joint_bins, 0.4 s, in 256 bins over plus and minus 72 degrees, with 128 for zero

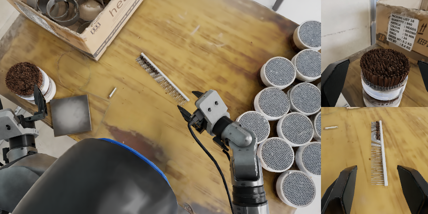R joints -31 -31 28 -5 20 24 44, 272 7 69, 22 86 -46, 97 -26 -1, 48. L joints 63 43 -6 -28 -26 -52 60, 73 342 128, 69 72 -9, 72 -70 0, 81. Camera 107 -13 700, 18 11 -98, 52 -86 0

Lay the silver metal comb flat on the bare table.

128 128 128 128 128 128 128 148 130 124 128 127 130 128 125 254
